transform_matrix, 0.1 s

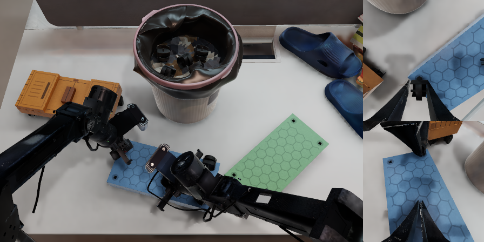R 255 56 55, 40 57 -72, 81 -58 -1, 0. L 333 174 63, 16 -22 -96, -81 -59 0, 28. Camera 3 -4 855, 45 2 -89, 2 -100 -2
right matrix: 0.421 0.813 0.403 0.255 0.581 -0.583 0.568 0.056 0.696 -0.006 -0.718 0.055; gripper: 0.000
left matrix: 0.569 -0.806 0.163 0.333 -0.776 -0.591 -0.218 0.174 0.272 -0.002 -0.962 0.063; gripper: 0.028

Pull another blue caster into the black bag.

right matrix: 0.447 0.813 0.374 0.243 0.620 -0.582 0.526 0.039 0.645 -0.003 -0.764 0.034
left matrix: 0.573 -0.806 0.151 0.330 -0.778 -0.593 -0.208 0.177 0.257 0.002 -0.966 0.061; gripper: 0.000
